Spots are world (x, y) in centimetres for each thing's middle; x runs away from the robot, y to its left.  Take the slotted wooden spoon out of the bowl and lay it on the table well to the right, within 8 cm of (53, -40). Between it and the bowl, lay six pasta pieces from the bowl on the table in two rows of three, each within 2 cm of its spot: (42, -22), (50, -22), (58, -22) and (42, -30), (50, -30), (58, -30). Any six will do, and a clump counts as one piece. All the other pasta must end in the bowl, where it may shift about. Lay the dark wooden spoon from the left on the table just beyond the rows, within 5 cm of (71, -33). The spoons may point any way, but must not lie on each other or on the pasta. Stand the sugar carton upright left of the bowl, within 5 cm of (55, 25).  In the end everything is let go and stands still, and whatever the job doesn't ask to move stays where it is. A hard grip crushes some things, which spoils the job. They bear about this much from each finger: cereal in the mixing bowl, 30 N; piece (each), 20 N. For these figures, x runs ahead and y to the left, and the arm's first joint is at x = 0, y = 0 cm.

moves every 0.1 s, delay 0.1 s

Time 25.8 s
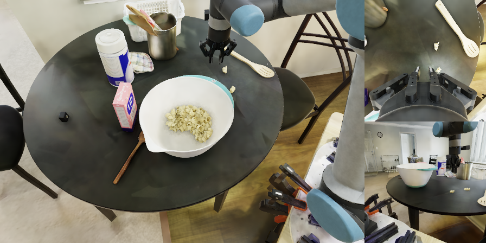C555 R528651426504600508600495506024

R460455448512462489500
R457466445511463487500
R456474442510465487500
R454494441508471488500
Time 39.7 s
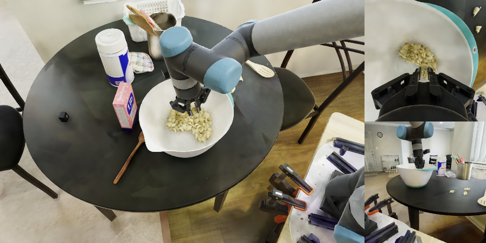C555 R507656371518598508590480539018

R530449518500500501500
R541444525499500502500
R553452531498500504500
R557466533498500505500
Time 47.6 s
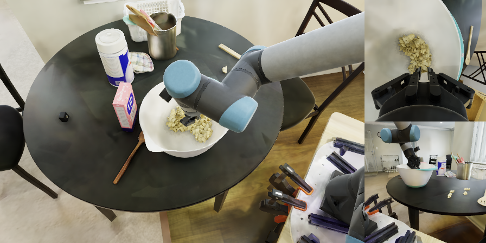C555 R512651367520590538563459566018

R524449559492500510500
R525459564491499513500
R527488570489499516500
R526508572488499517500
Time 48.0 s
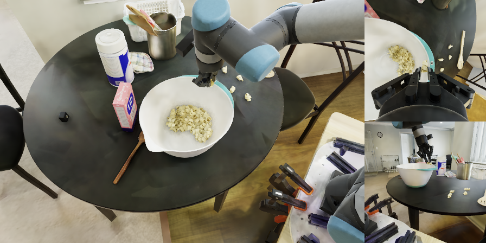C555 R520634388508595529567473569018

R524536568489499515500
R522549563490499513500
R519563554493499509500
R517568551495500506500
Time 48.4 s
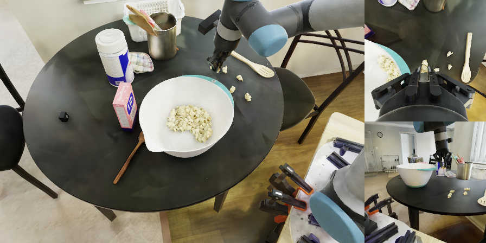C555 R528646412490598517569495572018

R513570543498500503500
R512569539
R507556524
R503543513
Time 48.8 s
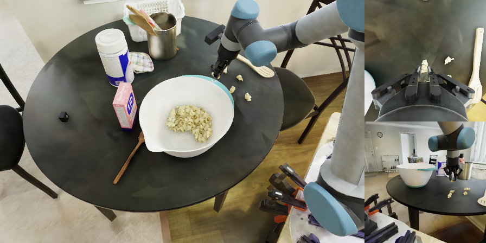C555 R533669427486598514569499572018

R500522503
R501512501
R501504500499500500516
R501504500499500500516
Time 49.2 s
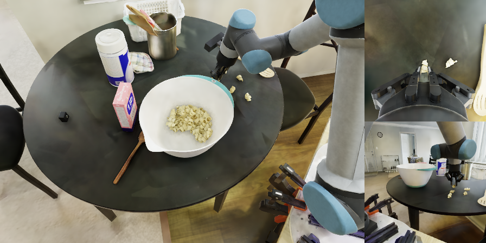C555 R533677429486598514569499572018

R501504499499500500515
R501504499
R501503499
R501502499
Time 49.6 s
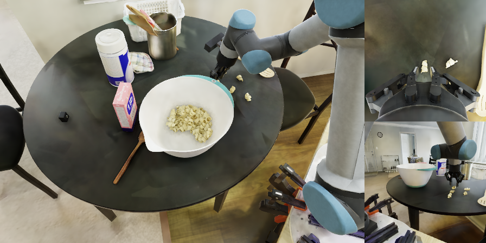C555 R533677429486598514569500572034

hold
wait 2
R499481495
R498462491
R492438480500499497500
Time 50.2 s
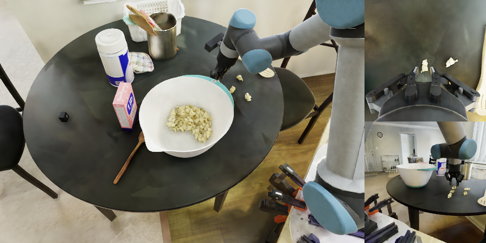C555 R533674428486598513569500572034

R487430472501499495500
R480425462501498490500
R477427458501497487500
R471439448501495481500
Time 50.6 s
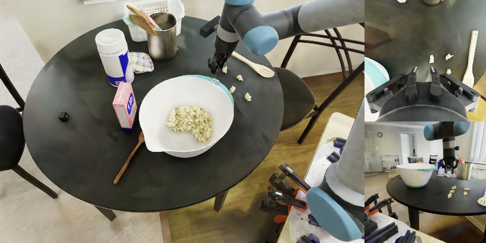C555 R529651417494599512568495573034

R468449442501495479500
R463476434500495478500
R462495431500495480500
R463523432500496484500
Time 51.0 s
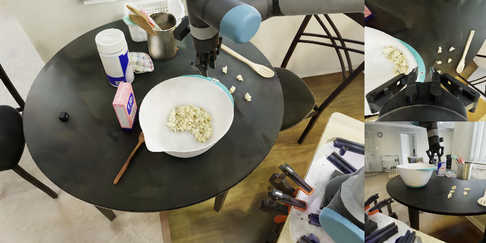C555 R517638396519597512559479578034

R467536437500497488500
R473552445500499493500
R477559450500499496500
R487557465
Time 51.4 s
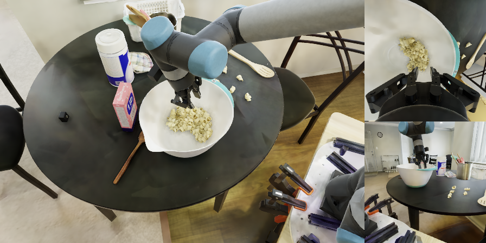C555 R506652374533594512553471580034

R495549477
R501527491
R500512495
hold
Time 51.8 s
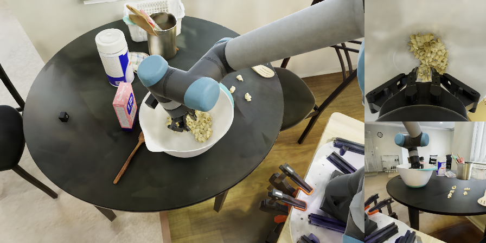C555 R504667366533593512553471580034

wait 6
R504511502
R508523503
R510527504
R508523503
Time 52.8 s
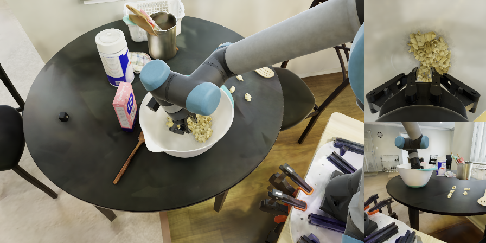C555 R505672366533594512553471580034

R505512503
R503506502
R502501501
hold
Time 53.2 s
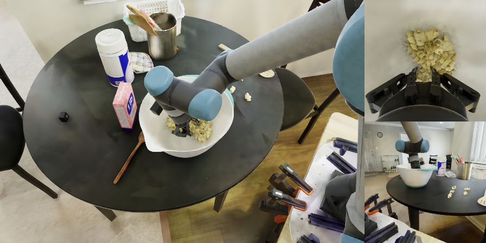C555 R506676367533594512553471580034

R497501496
R493500490
R490500485502500503500
R489500485504500505500
R489500484504500509500
